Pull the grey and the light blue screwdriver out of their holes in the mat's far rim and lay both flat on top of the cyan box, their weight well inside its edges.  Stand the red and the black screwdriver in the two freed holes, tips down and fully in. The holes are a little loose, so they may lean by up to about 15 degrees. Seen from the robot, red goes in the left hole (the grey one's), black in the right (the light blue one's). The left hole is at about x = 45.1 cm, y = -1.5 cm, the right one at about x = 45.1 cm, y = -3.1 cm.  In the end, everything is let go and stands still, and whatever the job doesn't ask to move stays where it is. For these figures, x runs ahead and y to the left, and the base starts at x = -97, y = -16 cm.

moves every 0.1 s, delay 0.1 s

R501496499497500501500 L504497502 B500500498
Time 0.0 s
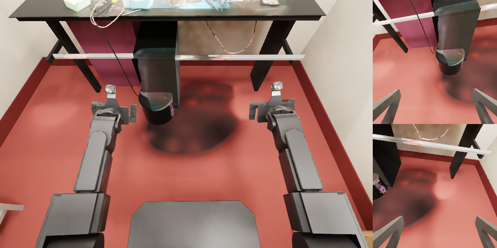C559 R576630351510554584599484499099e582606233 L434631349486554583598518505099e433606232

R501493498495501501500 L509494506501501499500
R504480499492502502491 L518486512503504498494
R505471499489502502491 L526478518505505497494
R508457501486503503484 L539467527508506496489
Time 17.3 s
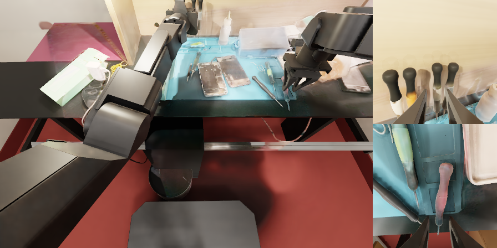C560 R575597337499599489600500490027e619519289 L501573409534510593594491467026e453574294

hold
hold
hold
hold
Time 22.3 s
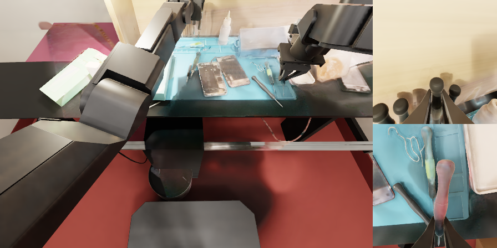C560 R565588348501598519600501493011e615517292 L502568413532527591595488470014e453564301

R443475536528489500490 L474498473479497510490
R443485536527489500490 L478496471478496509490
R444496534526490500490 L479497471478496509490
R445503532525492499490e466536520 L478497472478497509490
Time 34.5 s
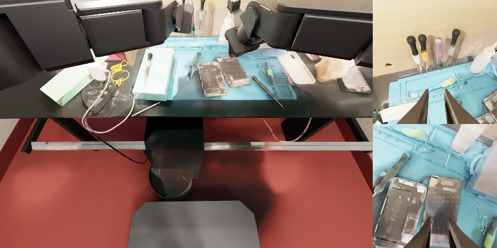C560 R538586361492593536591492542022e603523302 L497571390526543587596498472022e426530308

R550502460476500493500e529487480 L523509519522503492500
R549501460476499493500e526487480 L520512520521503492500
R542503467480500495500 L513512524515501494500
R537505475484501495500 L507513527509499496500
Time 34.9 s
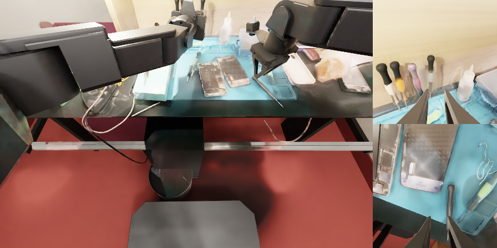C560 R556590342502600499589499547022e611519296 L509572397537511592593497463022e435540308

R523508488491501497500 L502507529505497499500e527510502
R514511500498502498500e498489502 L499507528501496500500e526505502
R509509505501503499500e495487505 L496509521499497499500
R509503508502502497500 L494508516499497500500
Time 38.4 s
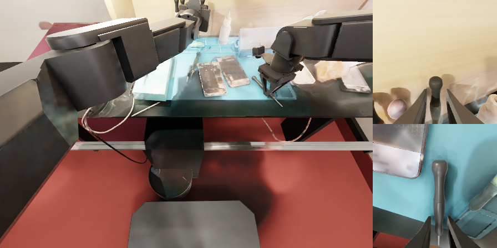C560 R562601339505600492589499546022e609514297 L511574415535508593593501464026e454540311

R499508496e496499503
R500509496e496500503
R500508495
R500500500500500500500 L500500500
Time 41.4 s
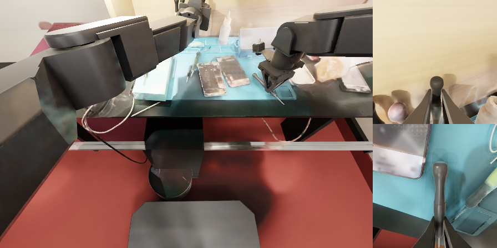C560 R561597341504600496589498545010e609511298 L511571414534510593594502465014e452538311

R473466529521503509491 L495483487491499502490
R470464535525504510491 L492488481484498503490
R467468537526504511491 L490492474480498504490
R464474537526504511491 L488496471476498506490
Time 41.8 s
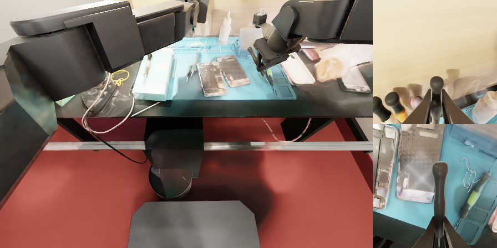C560 R550584355492595530593496537010e608510298 L505568409526533591596500472014e443532312

R461486535525503510491 L488499469475498507490
R462498532524503510491e486537512 L486498471476496507490e485480500
R464503532524504510491e483544511 L484500471475496507490e490481500
R466504534523505512491 L483502472475496506490
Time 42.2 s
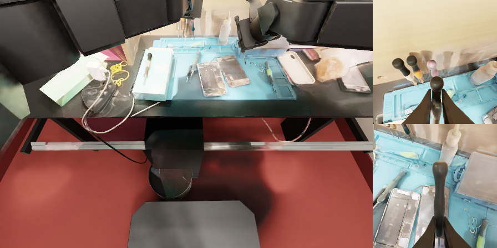C560 R534578370481574565595497532010e603519301 L498571397515569571598501479014e437523312

R469502538524506511491 L478503472475495506490
R472500540524507511491 L473507471475494508490
R473504539523507510491 L470518466474494509490
R475505540523508510491 L468523463474494509490
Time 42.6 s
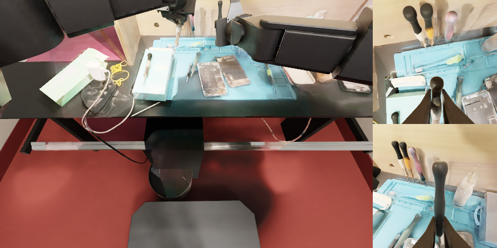C560 R519575385475540588596502526010e592535305 L489575384502592540599504486014e436516312

R480509539518507508491 L467525464475494508490
R486512538514506506491e460534503 L467524465476495508490
R498513538508506503491e466522503 L474523473481496506490
R506520537501506502491 L480521482487496504490
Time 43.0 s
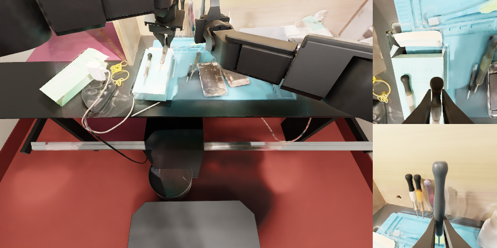C560 R507575399475515596597507524010e577546308 L479584369491599507599510490014e435514312

R509518534499505500491 L487520491493497502490
R511515532499505500491 L491522496497498501490
R510508524500504500491 L495521496497498500490e504504501
R511504518499504499491 L496518495e505500501
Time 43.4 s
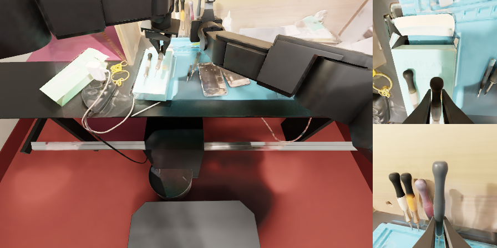C560 R506580409477515596597507523010e567548309 L476590367491600501599509492014e435515312

R510502510499503500491 L495509499
R508501506
R505501503
R504501502
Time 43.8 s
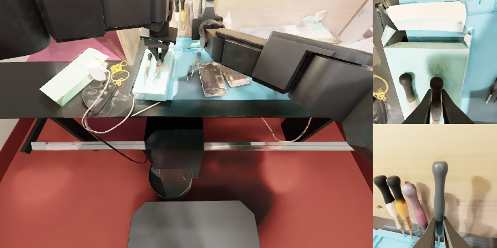C560 R508581411478515596598507521010e565547310 L474592366489599500599511493014e436515312

R504500502
R504500502
R504500502
R502500501
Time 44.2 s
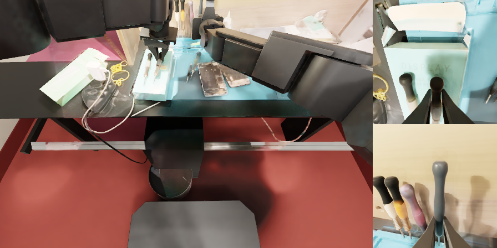C560 R508581411479516596598507520010e565547310 L475592366489599500599511493014e436515312

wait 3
R501501500 L500500500
R502502501 L500502500
R503504501 L500502500500500500505
R504506502 L500503500
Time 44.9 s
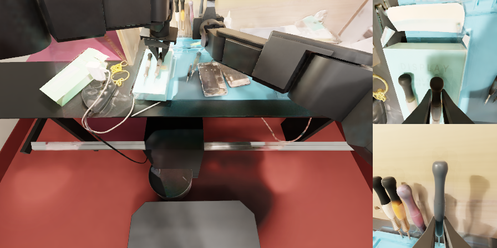C560 R509581412479515597598507520010e565547310 L475592367489599500599511493014e436515312

R503507501 L501503499500500500514e505494501
R503508501 L501503499500500500505e505493501
R502508500 L497496501501501502505
R501508500 L499494500
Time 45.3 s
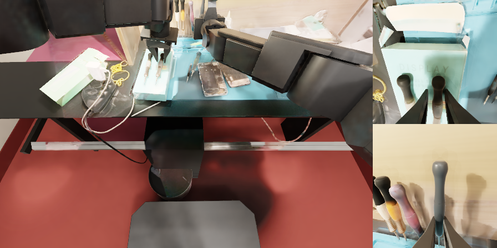C560 R510582413479515597598507520010e564547310 L475592367489599501599511493021e437513312

R500508499 L500488498
R500509499 L500481499
R500509498 L501481499
R501510498 L501486498e502482499
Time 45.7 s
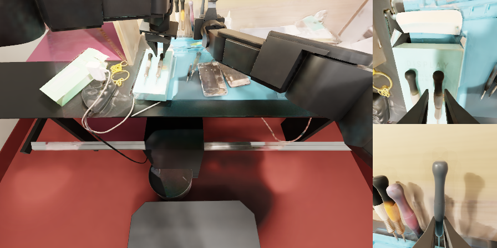C560 R510582413479515597598507520010e563547310 L475586368488599501599512493021e437510312

R500509497 L500495496e502488499
R500509497 L496498499
R499507497 L498502497
R500508497 L498504497
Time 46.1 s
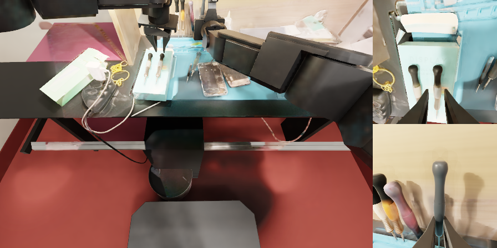C560 R510583413479515597598507520010e563547310 L476584367490599501599510494021e438506312

R499507497 L498504497
R500507498 L498503497
R499506498 L499503497
R500503499 L500502498
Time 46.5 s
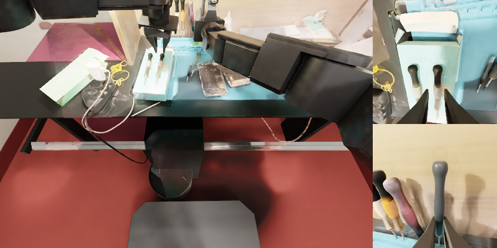C560 R510584413479515597598507520010e563548310 L476585367489599501599511492021e438507312

R500503499 L499501499
R500503499
R500503499
R500502499
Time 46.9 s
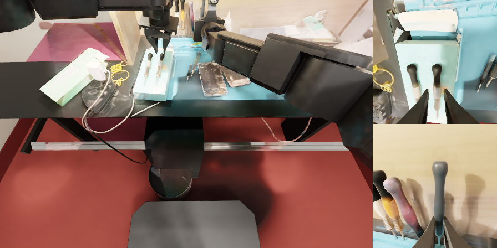C560 R510584413479515597598508520010e563548310 L475585367489599500599511493021e438507312

R500502499
R500502499
R500502499
R500502499
R500502499
R500502499
R500502499
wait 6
R499502500
R498502500
R497501500
R495501500
R494501500
R493501501
R493500501
R493500501
R493497501
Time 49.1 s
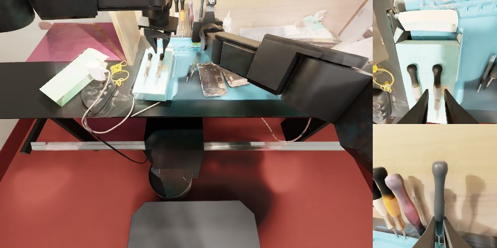C560 R509585413480516597598508519010e562548310 L475585367489599500599511493021e437507312

R491496501
R491496501
R490496501
R491497501
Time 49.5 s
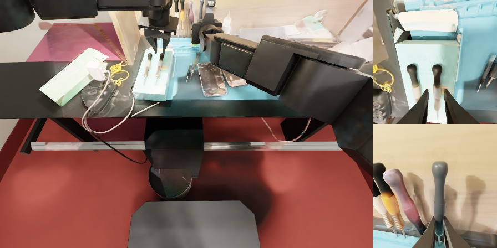C560 R509586413480516597598507519010e561549310 L475585367489599500599511493021e437507312

R491497501
R492496500
R492496500
R492496500
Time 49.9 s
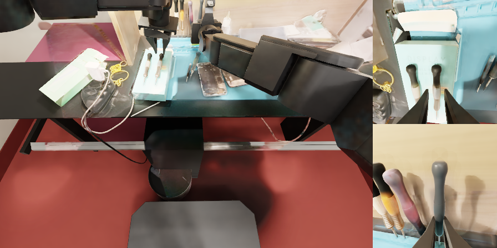C560 R508586413480515597598507519010e560549310 L475585367489599500599511493021e437507312

R492496500
R492495500
R492495500
R492495500
R492496500
R492496500
R492496500
R500500500500500500491
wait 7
R500500500
R501500500
R503500500
R505500500
R506500500500500500514
R504500500
R504500499500500500506
R506493501
R507486498
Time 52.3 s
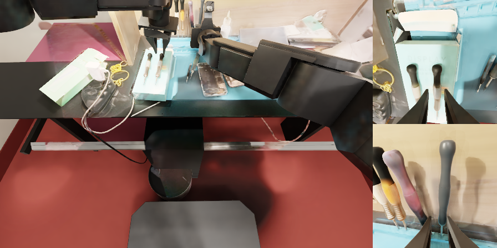C560 R507589411479518596598508520018e562550309 L475585367489599500599511493021e437507312

R510487493
R511487483
R510486475
R506480470503498500500
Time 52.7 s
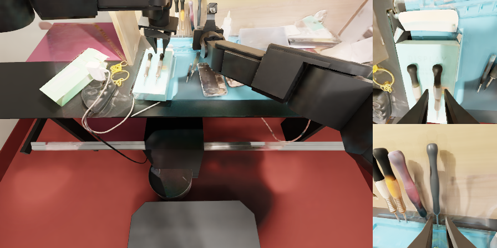C560 R511589404482519597598508517017e569552307 L475585367489599500599511493021e437507312

R503475470503498500500
R501475477503498501500
R500477485504498501500e517502494
R503484495503499500500e509502496
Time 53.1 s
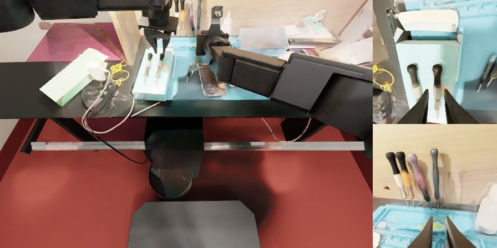C560 R511585394479518596598507520017e577554305 L475585367489599500599511493021e437507312

R506489501
R509486506503502500500
R509485506503502500500
R509486506503502500500
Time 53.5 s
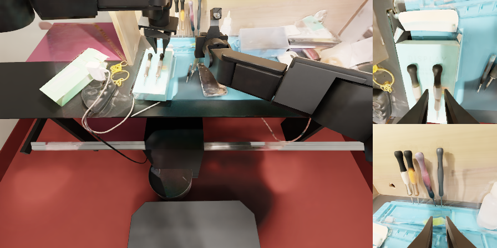C560 R511585393479519596598508520017e579555304 L475585367489599500599511493021e437507312

R507488505
R504489505
R501492503
R500496501
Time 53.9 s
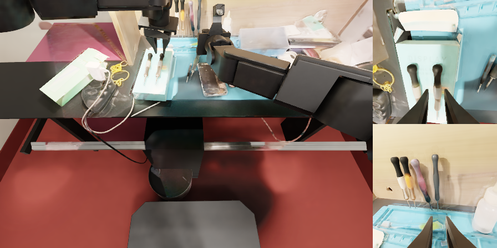C560 R513582394480517597598508519017e579554304 L475585367489599500599511493021e437507312

hold
hold
hold
hold
